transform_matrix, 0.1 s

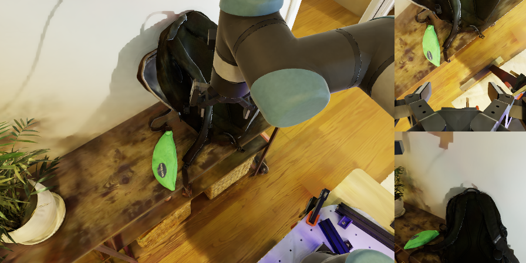R 408 -11 731, 6 0 -100, -65 -76 -4, 85. Camera 191 240 1226, 38 -31 -87, -63 -78 0
matrix: 0.758 -0.650 0.057 0.408 -0.651 -0.759 0.000 -0.011 0.043 -0.037 -0.998 0.731; gripper: 0.085

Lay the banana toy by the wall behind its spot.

matrix: 0.763 -0.631 0.140 0.482 -0.637 -0.771 -0.002 -0.014 0.109 -0.087 -0.990 0.658
